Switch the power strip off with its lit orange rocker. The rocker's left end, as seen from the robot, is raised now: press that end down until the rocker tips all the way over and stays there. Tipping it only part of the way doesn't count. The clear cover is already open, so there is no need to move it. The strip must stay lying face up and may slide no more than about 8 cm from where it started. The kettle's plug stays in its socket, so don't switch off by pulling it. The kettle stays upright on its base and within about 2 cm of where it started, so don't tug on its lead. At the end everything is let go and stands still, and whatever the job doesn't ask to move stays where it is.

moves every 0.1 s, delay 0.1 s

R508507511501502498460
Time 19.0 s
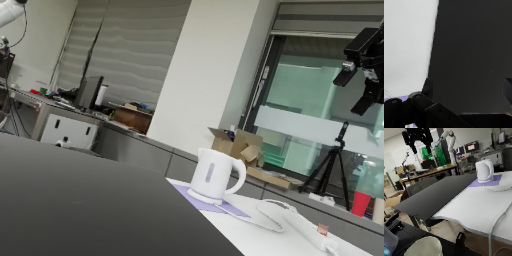C498 R561464365465593507421475444088e624383249

R516514522502505497460
R524520533504507495460
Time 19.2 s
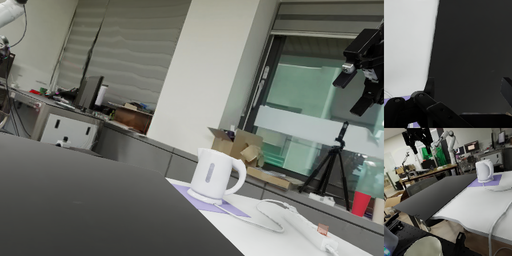C498 R561465366465593507421475444079e624382250

R522518530503506495460
R524521531504506495460
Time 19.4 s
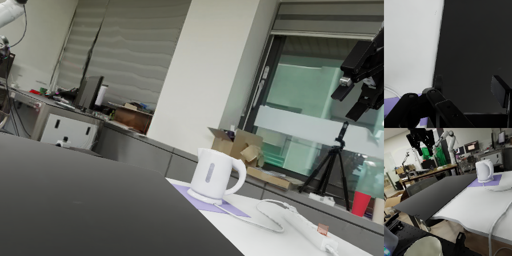C498 R564467370467594509419477446060e622381252

R526521534504507494460
R530522539505507494460
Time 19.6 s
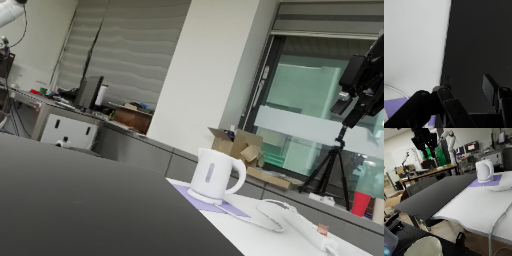C498 R566470374469594511417479449041e620379254

R525518531504506494464
R525519533504506494474
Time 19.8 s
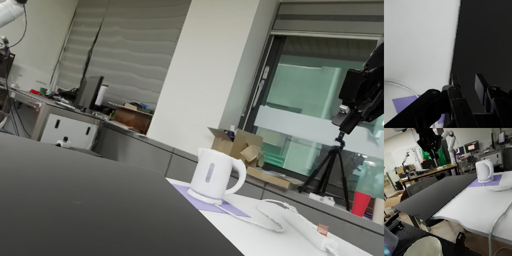C498 R570473378471595514414481452021e618377258

R526519536505506494483
R529520541505507493493
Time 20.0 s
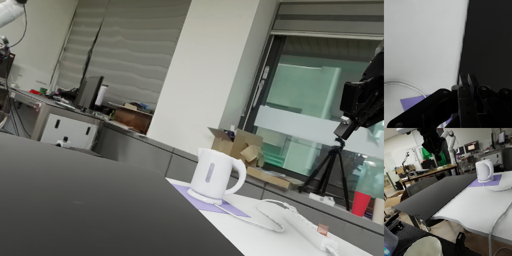C498 R572475381473595516413483454007e617376260

R525516533504506494500
R525517535503506494500
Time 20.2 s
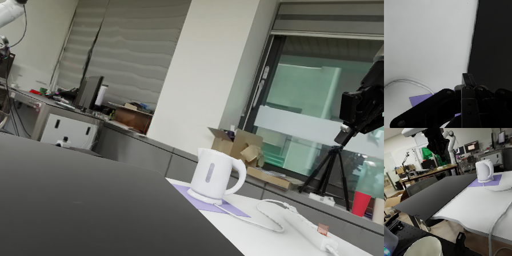C498 R576479386476595520411487457000e614374265

R526518537504507494500
R530520541504508493500
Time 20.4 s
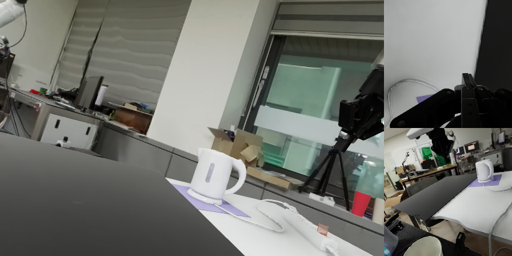C498 R579481390479595521409489459000e612372269

R525516534503506494500
R525518535503507494500
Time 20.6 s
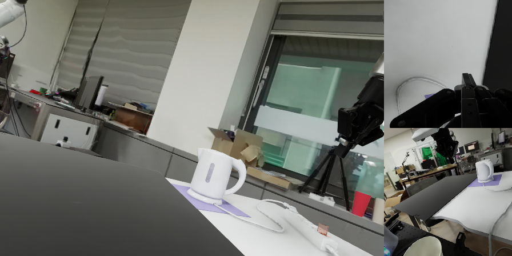C498 R582484394481595524408491462000e610371274

R526519538504507493500
R529521541505508493500
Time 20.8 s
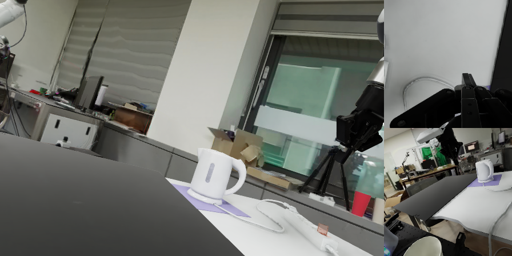C498 R585487398484595525407494464000e608370279

R524517534504507494500
R524519535503507494500
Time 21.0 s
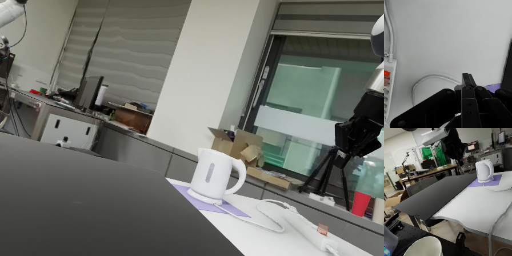C498 R588490403487595528405497468000e606370284

R525520537504508494500
R528522541505509493500
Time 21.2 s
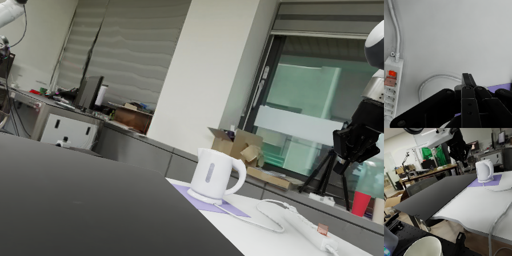C498 R591493407490595529404499470000e604370290

R523518534504507494500
R524520535503507494500
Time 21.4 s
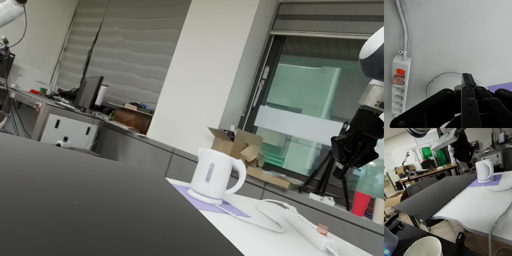C498 R594496411494595532403502474000e602370295

R525521537504507494500
R528523541505508494500
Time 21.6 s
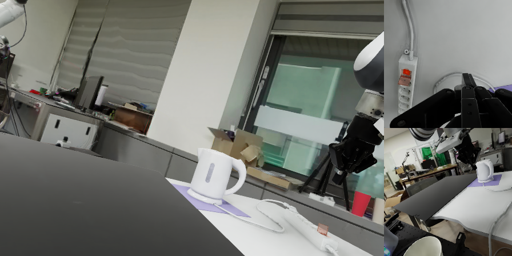C498 R597499415497594533403504477000e600371301

R523518534504507495500
R523521535504507494500
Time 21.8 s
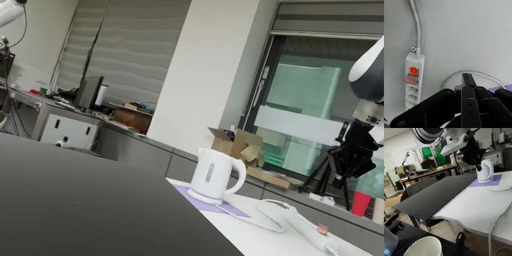C498 R600502419500594534402507481000e598372306

R523522537504507494500
R526524540505508494500
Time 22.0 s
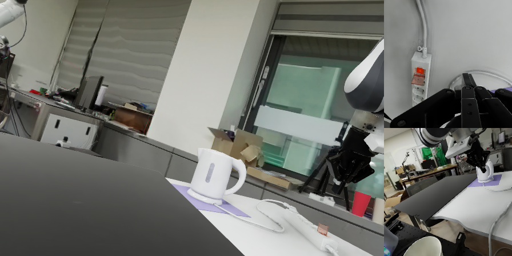C498 R603505423503593535402509484000e596374312

R521520533504506495500
R521522534504507495500
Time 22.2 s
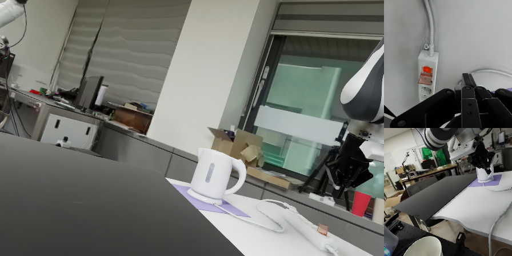C498 R606508427507593537401512488000e595376318

R521524536505507494500
R521525538505507494500
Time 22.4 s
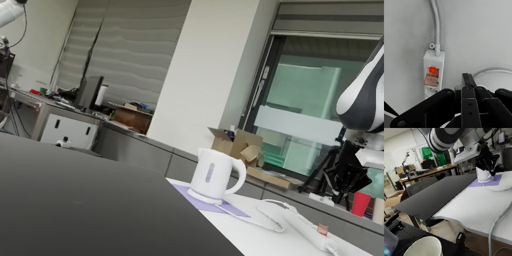C498 R609511430510592538401514491000e593378323

R517522533505506495500
R514521530504505495500
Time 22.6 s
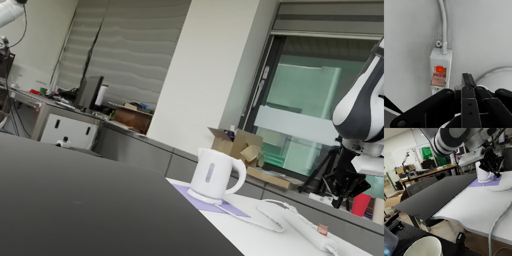C498 R612515434513591539401516495000e591382328

R512519527504505496500
R510516525504504496500
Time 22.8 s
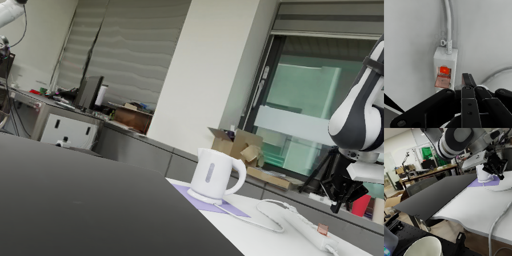C498 R614519437516591539402518497000e589385333

R508514522504504497500
R507511519504504497500
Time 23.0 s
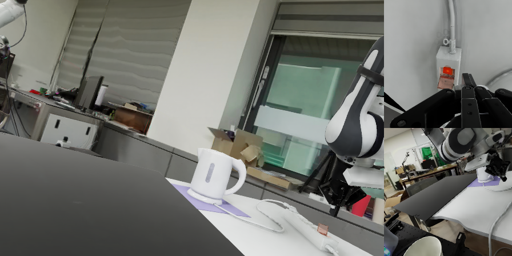C498 R615521440518590540402520499000e588387336

R506509517504503497500
R505506515503503498500
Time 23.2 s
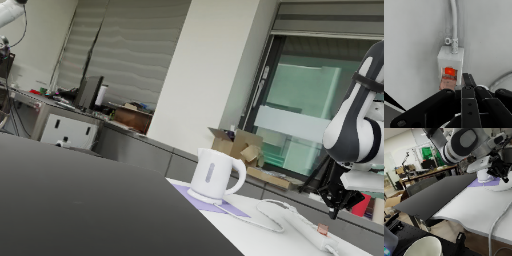C498 R616523441520589540402521501000e586390338

R505505514503503498500
R505505514503503499500
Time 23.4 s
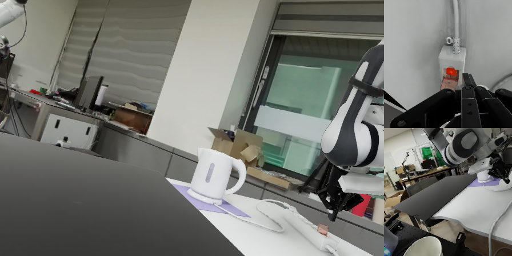C498 R617525443521589540402522501000e585391340

R505505513503503499500
R503503511503503499500
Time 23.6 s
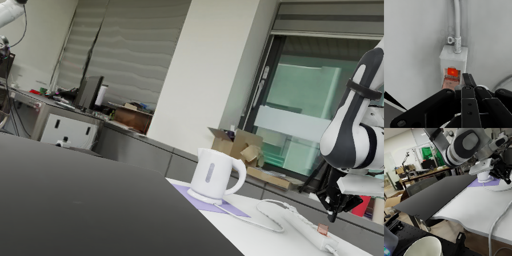C498 R618526444522589540403523502000e585392341

R503501510503502499500
R502499508503502499500
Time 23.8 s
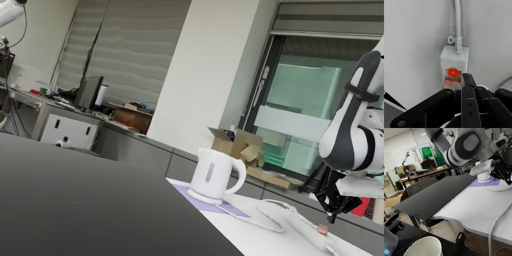C498 R618527444522589540403523503000e584393342

R501498507503501499500
R501497507
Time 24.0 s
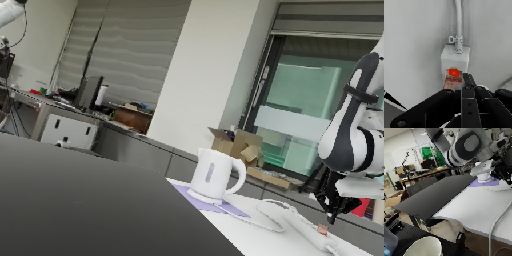C498 R618527445523589541403523503000e584394342

R500497506
R500498505
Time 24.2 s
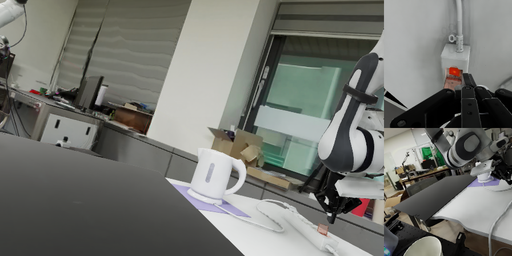C498 R618527445523588541403523504000e584394342

R500499503
hold
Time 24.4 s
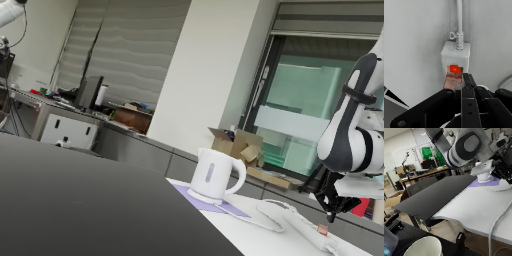C498 R618526446523588542403524504000e583394343

hold
hold
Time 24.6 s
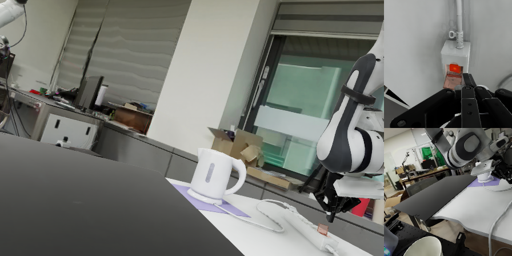C498 R618526446523587543403524505000e583395343

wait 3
R503504507500501501500
R506507515500502501500
R509514520500503501500
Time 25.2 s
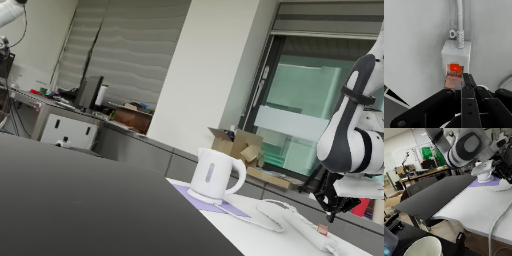C498 R619526447524587543403524505000e583395343

R510520522499503501500
R510526520498504501500
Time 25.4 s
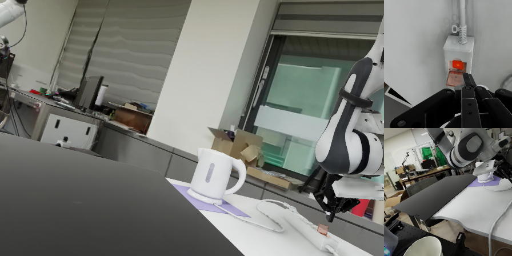C498 R619527449524587543403524506000e583396344

R508528517498504501500
R505523513498503501500
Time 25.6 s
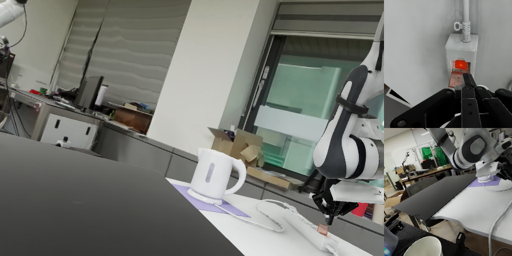C498 R622530452525586543403524508000e583400348

R503521511498502501500
R503518509
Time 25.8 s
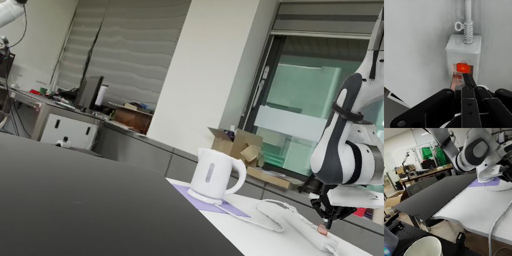C498 R622533454526586543404525510000e582403350

R503515507
R503514506498501502500
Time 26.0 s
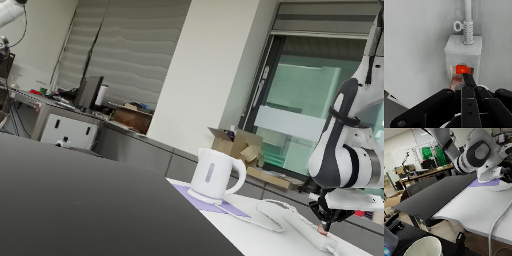C498 R623536455527586543404525510000e582405352

R502510504498500502500
R502510504
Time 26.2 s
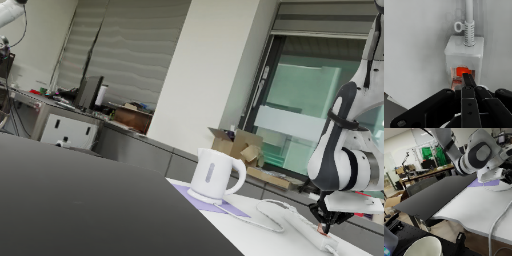C498 R623537456527586542404525510000e582407352

R502510504
R502510504
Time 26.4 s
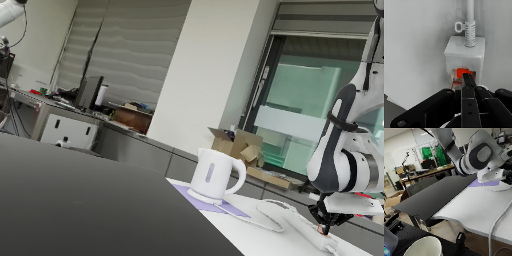C498 R624538457527586542404525510000e583408353

R502509504
R501507502
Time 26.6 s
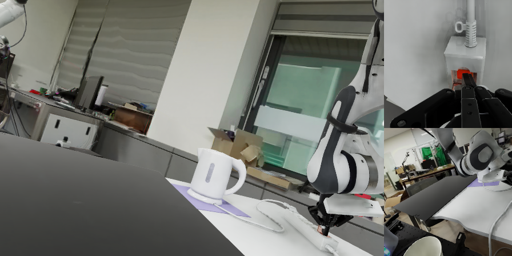C498 R624539457527586542404525510000e583409354

R500507501
R499506500
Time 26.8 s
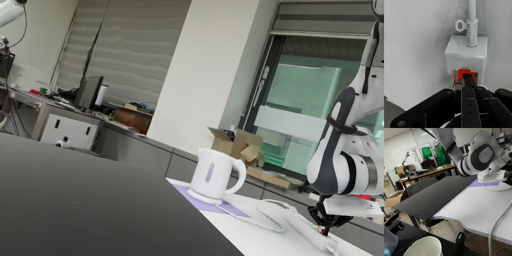C498 R624540458527586542404525510000e583409354

R499504500
R499504499
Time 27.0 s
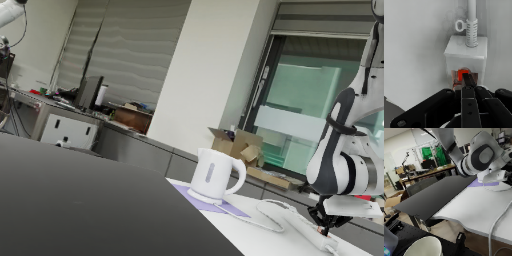C498 R624540458527586542404525510000e583409354

R500504499
R500504498
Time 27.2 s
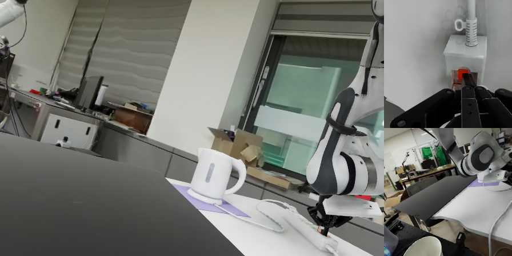C498 R624540458527586543404525510000e584409355

R500504497
R500504496
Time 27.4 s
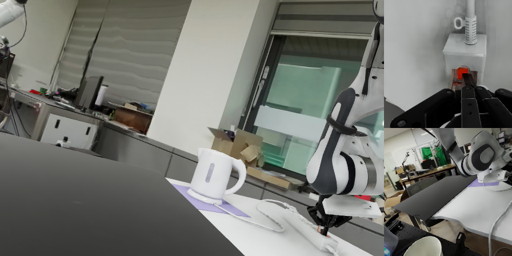C498 R624540459526587543403524511000e584410355

R500504495
R500504495
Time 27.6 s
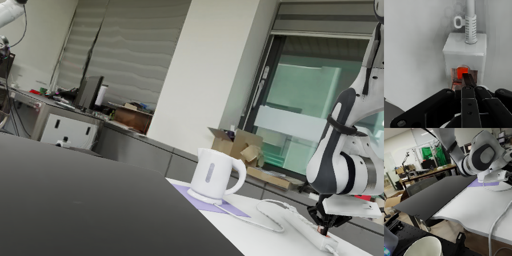C498 R624540459526587543403523511000e585409355

R500504495
R500504495
R494483485
R488462475
R482441465
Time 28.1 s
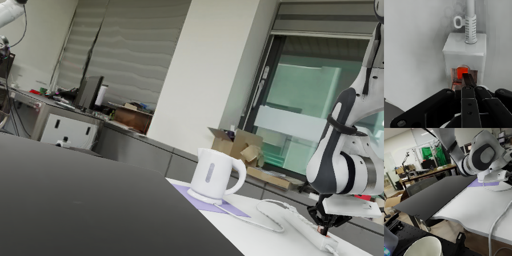C498 R624539459526587542403523511000e585409354

R477424457
R480437461
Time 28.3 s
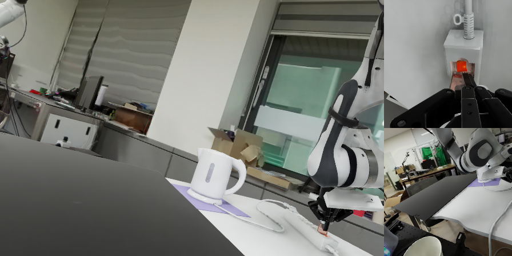C498 R623536458526587542403524511000e584406352

R485459466
R492480473
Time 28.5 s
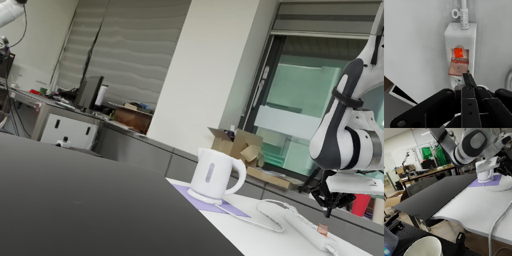C498 R619523454526587542403524510000e580397345

R500492480
R502495485
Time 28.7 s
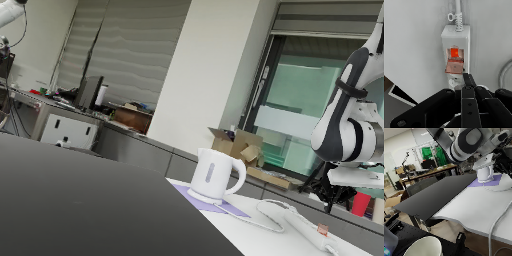C498 R617521452525587542403523510000e580394342

R501494489
R499493492
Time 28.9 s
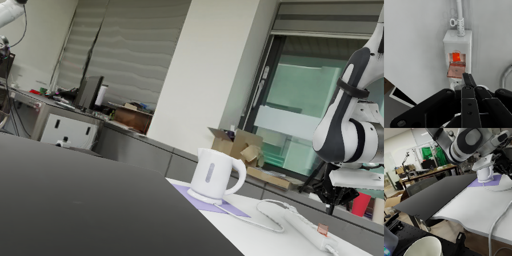C498 R618522449526588541403523510000e580394341

R497493495
R498494497
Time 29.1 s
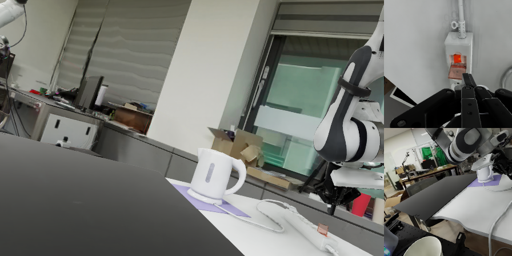C498 R618521448526588541403524510000e580393340

R499497499
hold
